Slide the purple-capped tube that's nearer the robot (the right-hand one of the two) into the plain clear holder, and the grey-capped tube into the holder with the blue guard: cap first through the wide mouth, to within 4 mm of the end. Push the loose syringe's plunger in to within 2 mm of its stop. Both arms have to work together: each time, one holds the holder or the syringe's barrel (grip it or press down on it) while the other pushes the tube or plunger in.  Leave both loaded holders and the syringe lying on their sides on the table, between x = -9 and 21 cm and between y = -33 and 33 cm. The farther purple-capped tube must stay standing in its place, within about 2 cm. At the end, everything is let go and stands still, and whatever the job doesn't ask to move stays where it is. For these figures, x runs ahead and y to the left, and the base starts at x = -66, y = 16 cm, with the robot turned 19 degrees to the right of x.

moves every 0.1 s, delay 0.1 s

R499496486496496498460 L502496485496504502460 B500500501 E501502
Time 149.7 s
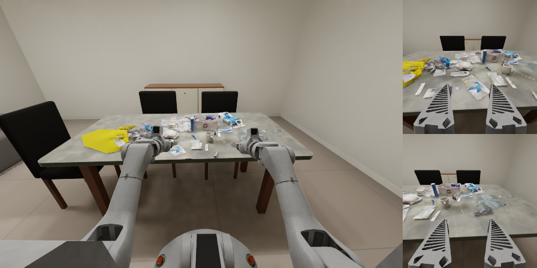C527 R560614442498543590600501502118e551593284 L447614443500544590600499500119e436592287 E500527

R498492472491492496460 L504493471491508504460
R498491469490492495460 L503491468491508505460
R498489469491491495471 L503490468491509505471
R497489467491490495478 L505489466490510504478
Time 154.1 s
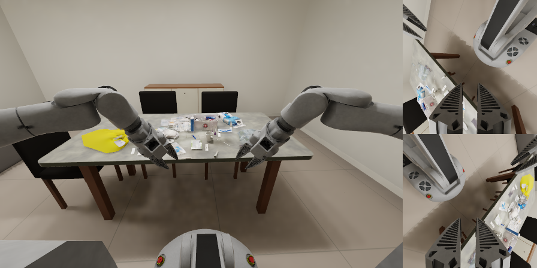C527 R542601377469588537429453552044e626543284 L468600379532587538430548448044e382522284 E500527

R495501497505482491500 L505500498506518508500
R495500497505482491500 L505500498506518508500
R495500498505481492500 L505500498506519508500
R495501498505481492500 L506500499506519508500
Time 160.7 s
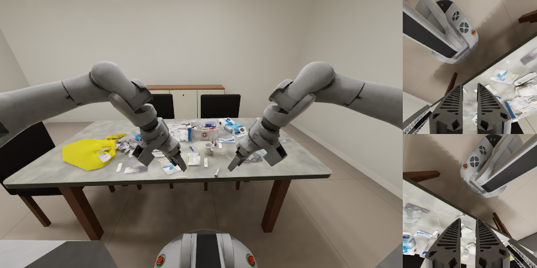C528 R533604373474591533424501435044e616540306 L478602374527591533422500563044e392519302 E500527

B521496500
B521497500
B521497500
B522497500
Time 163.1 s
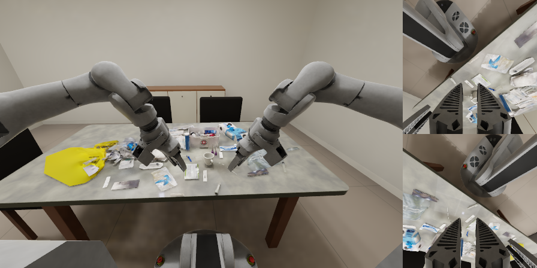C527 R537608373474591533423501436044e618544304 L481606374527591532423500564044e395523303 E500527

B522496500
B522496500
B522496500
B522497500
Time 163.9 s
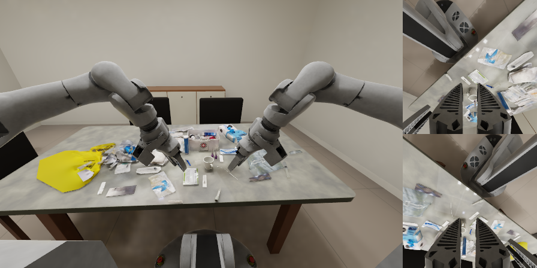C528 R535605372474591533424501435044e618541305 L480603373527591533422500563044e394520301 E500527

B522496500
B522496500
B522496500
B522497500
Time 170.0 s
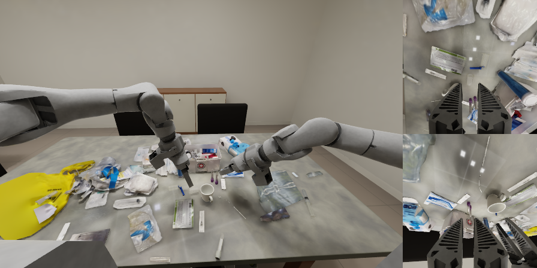C527 R525617386458575552423501436032e623553291 L488625376525596510461500592048e410511320 E500527

L506496506501503500500
L505499504500503500500
L503505502499504500500
L503506502499504500500
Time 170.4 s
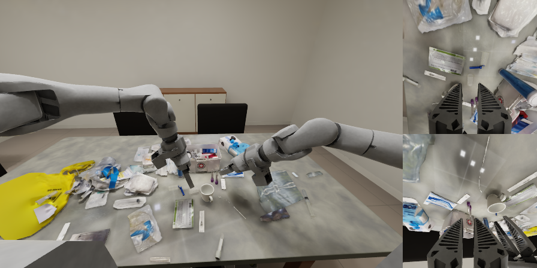C527 R525617386458575552423501436032e623553291 L489625378525596509464500593048e413508321 E500527

L502503501e508492503
Le506492501
Re497504501 L502496504
Re497504501 L502498502
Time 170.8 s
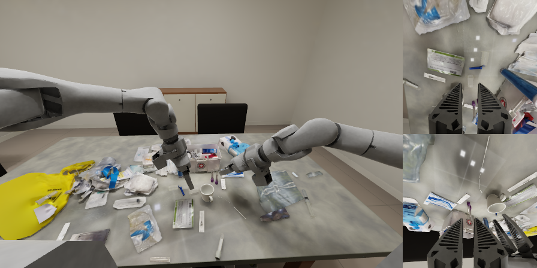C527 R525617386458574552423501436032e623553291 L490627378525597508467501595048e415506322 E500527

R500502499
hold
hold
hold
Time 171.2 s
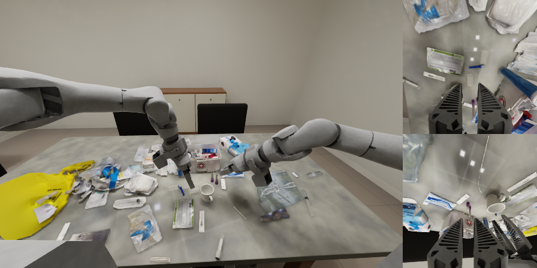C527 R525618385458575551423501436032e623554291 L490627378525596508467501594048e415506322 E500527

hold
hold
hold
hold
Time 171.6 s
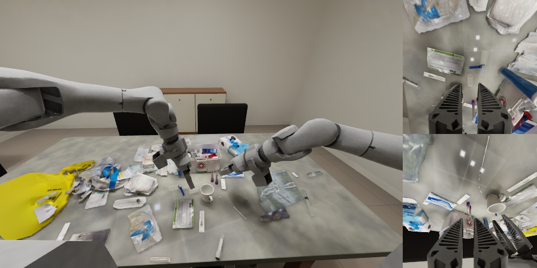C527 R525617386458575552423501436032e623554291 L490627378525596508467501594048e416506322 E500527

R496508506 L502510501
R493514510 L504518502
R490517508499499500500 L504522501
R491512506 L503516501
R493510504 L502513501501501501500
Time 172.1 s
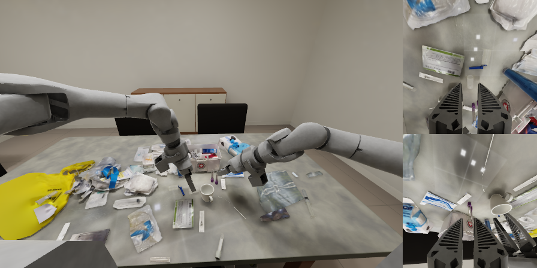C527 R523622390458575552423502436032e620557293 L491632378526596508467501594048e417509324 E500527

R494509504 L502512502e508502504
R495508503 L502511502e507502504
R495507502 L503505503
R496507502 L503505502
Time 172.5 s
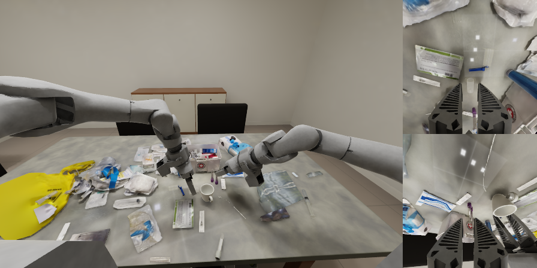C527 R522625392458575552424502435032e618559295 L492637378525597508467500595048e419510325 E500527

R496505502 L502505501
R496505502 L501505501
R495506502 L501506502
R496504501 L501505502
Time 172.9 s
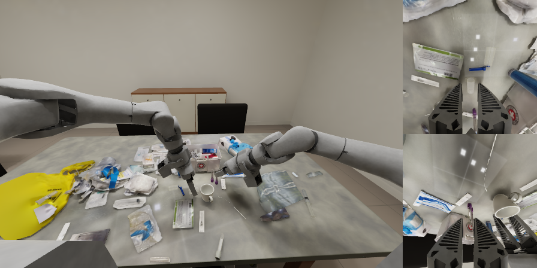C527 R521627393458575551424502435032e617560296 L493639379525596508467501595048e420512325 E500527

R497502500 L500503502
R498501499 L499501502
R498501499 L499501502
hold
hold
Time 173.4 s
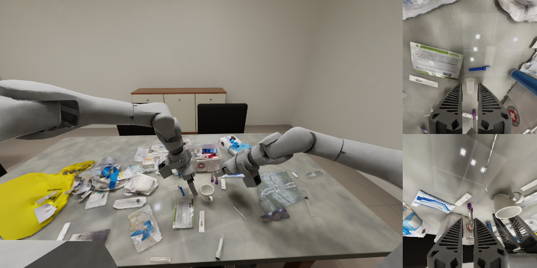C527 R520627393458575551424502435032e616561296 L493640379525596508467500595048e420512326 E500527

hold
hold
hold
R500500500500500500492 L500500499499500500492
R500500500500500500492 L500500499499500500492
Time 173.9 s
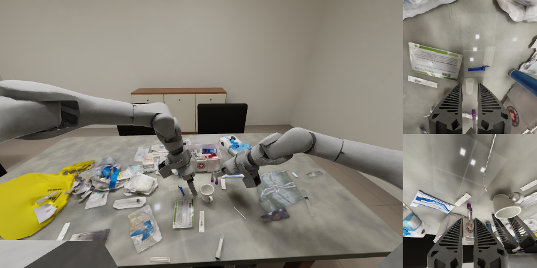C527 R520627393458575551424501435031e616561296 L493640379525597508468500595046e420512326 E500527

R500500500500500500484 L500500500500500500484
R500500500500500500485 L500499500500500500484
R500500500500500500488 L500499500500500500484
R500500500500500500491 L500500500500500500485
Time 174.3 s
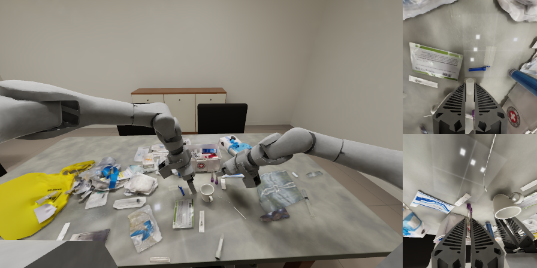C527 R520627393458575551424501435011e616561296 L493640379525597508468501595024e421512326 E500527

R500500500500500500495 L500500500500500500486
R500500500500500500495 L500500500500500500487
R500500500500500500495 L500500500500500500492
L500500500500500500492
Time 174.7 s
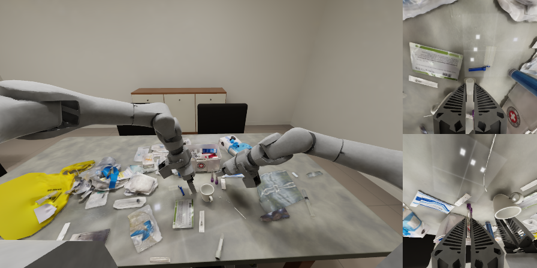C527 R520627393458575551424501435010e616560296 L493640379525597508468501595022e420512326 E500527

R503489498 L496482498500498500492
R505478496 L491464497499497500490
R509469492502498499490 L490465498497492499490
R511468488503496498490 L493474498495487498490
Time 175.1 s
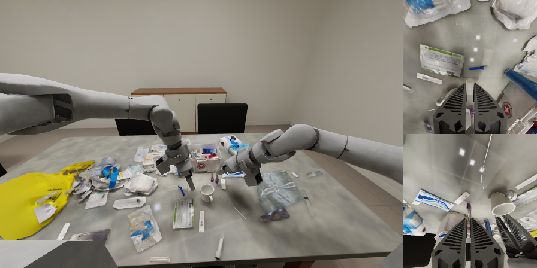C527 R521621391457574551424502435010e618558295 L491630378525596507463503593022e418509324 E500527

R504470483506492496490 L493485498494484497490
R496472482509489494490 L493491498493482497490
R490475482511487493490 L493495497492481498490e501493499
R487476483512486493490 L494495497492482498490e503490500
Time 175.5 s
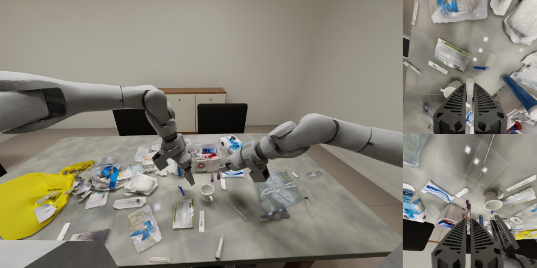C527 R520612385455572553433512427010e622553293 L490626377528596505445512583022e415507322 E500527

R485478483512486493490 L497488505494482497490
R485480482512486492490 L498489503494482497490
R485483482513486492490 L495491500493482498490
R485486481513486492490 L495492499492482498490e503488499
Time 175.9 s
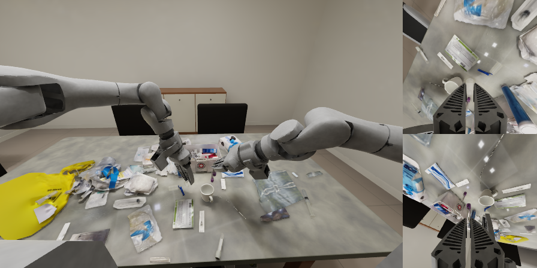C527 R512602377451566556453534418010e624550292 L489622377531595502425524562022e416504322 E500527

R484489480512487492490 L494492500492482498490e504486499
R484490481512487492490e499504498 L498486506494482498490
R484492481513487492490 L498487504494482498490
R483496479512488492490 L496490503493482498490
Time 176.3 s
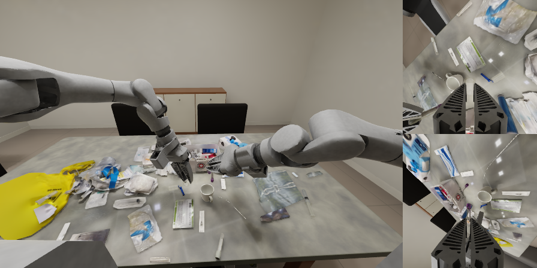C527 R505597371447561559473553420010e624551291 L487620375534594499413532538022e417501322 E500527

R483498478512488492490 L496490503492482498490
R483496480513488492490 L496490503492482499490
R483498481514488492490 L497489502492483499490
R483499482514488492490 L498489502493483499490
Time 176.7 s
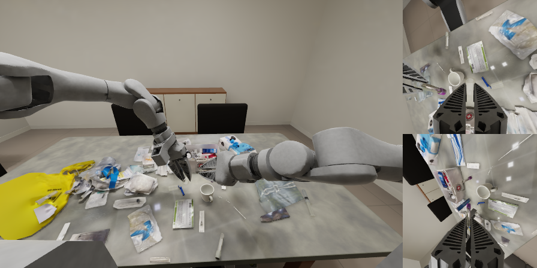C527 R499597364444557560490567427010e624553291 L486617375536593496408537514022e416499321 E500527

R483500481514489492490 L497490502493483499490
R483500483514489492490 L497490501493484499490
R483502483514489492490e495469529 L498493501495489499490
R483494492518490492490 L499495501496493499490
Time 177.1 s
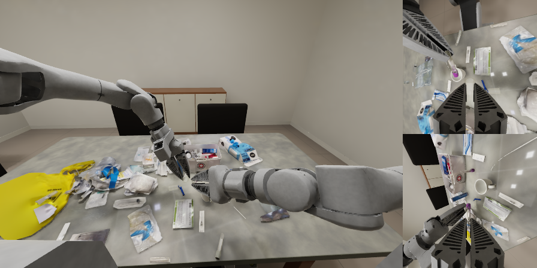C527 R492603352440554559511579439010e621551294 L484614375539592495408538488022e415497320 E500527

R483490497520490492490e477463552 L500497500498496499490
R484491498518491493490e474475544 L500498501
R487497497512493494490
R490503497509495495490
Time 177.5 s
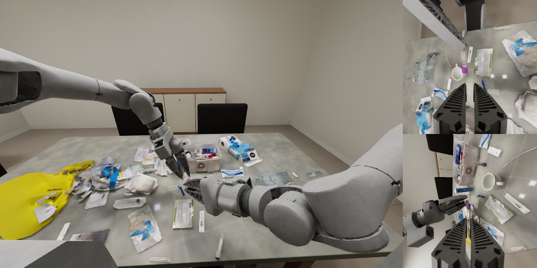C527 R486602349437547562524587458010e615542307 L484613375539592495409538485022e415497319 E500527

R492504500508496496490
R494504500506497497490e483492518
R497501504504498498490e488488514
R499500508503499499490
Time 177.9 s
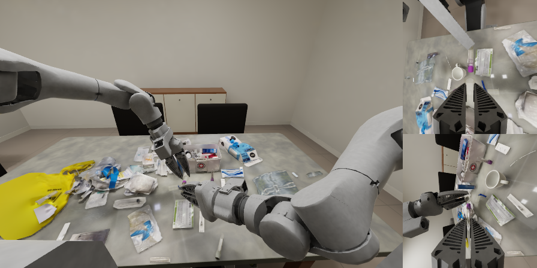C527 R483604348436545563530589467010e609541314 L484613375539592495409538485022e415497319 E500527

R500501508
R500502507
R500501507e494486508
R500500506e492484510
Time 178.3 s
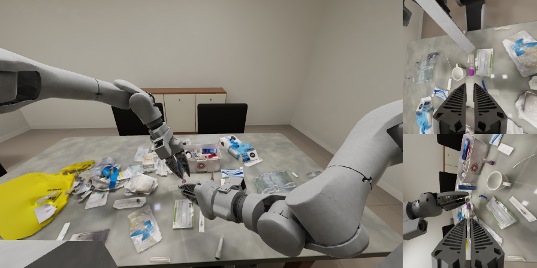C527 R483605350436544563531590468010e608538316 L484613375540592495409538484022e415497319 E500527

R499497506
R500498503
R501500502
hold
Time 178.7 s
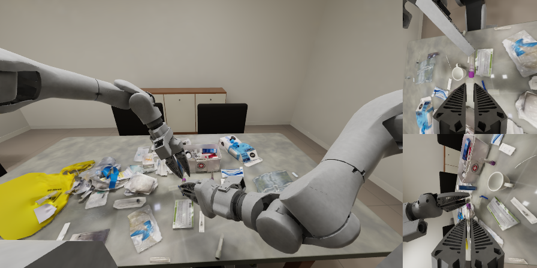C527 R483605351436544563531590469010e606534318 L484613375540592495409538484022e415497319 E500527

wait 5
R500499501
Re495490506
R500499501e493487507
R498497501
hold
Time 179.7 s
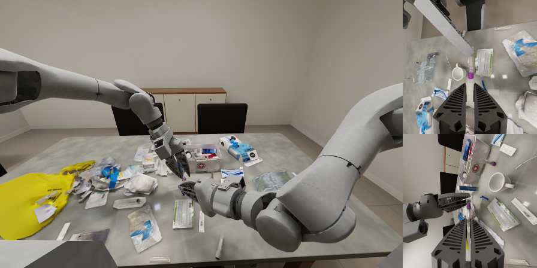C527 R483604352436544563531590469010e604532320 L484613375540592495409538484022e415497319 E500527

R501500501
R502501501
R502501501e495488505
Re494488506
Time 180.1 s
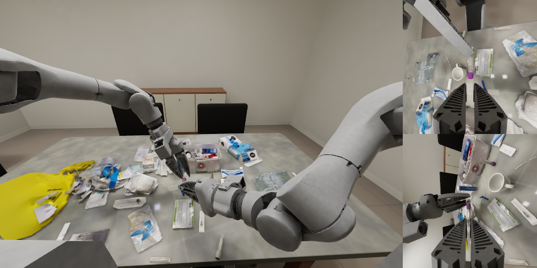C527 R484604352436544563531590468010e604531320 L484613375540592495409538484022e415497319 E500527

R499497502
hold
hold
hold
